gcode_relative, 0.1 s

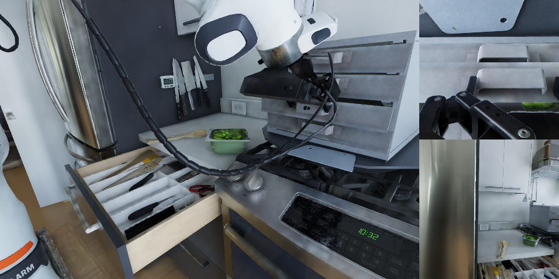R 606 -304 218, 65 -9 -76, 15 99 2, 88. Camera 60 -500 339, 66 67 -33, 69 -72 -7

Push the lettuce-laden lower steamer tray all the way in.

G91 G1 X3.2 Y-0.3 Z-0.1 A0.0 B0.0 C0.0 S88.0
